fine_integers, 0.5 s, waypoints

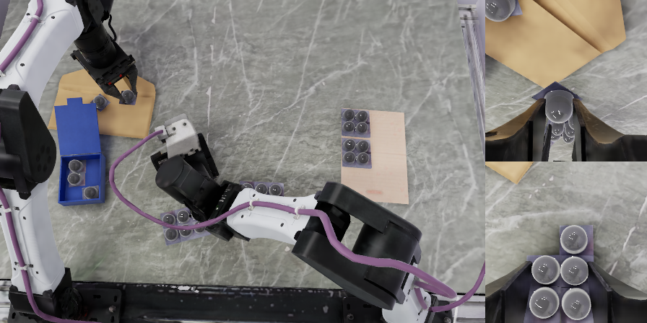R 291 113 30, 75 40 -53, 48 -88 1, 50. L 417 234 84, 2 0 -100, 67 -74 1, 23. Camera 15 -10 833, 33 0 -94, 3 -100 1
29080,11278,2964,-24751,-6430,-13845,4992,41746,23360,8409,29228,11330,348,2325

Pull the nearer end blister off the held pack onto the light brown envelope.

29188,11479,3288,-24586,-6282,-13960,4457,43008,26343,4966,30351,8622,856,1647
